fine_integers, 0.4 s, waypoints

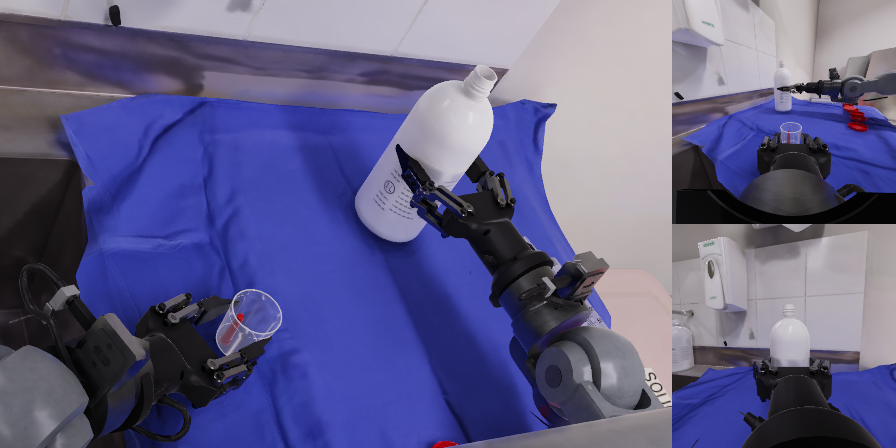R 569 -441 115, 98 18 -2, 18 -98 1, 82. L 409 -198 33, 41 -87 -26, -91 -42 0, 47. Camera 4 213 702, 51 -55 -66, -34 -84 43
56931,-44141,11514,-21492,-1996,-21180,8170,40856,-19847,3319,17540,-11165,13469,4669

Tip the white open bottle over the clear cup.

57066,-44198,11174,-21336,-1933,-21299,8940,40839,-19842,3290,17547,-11174,13450,6828
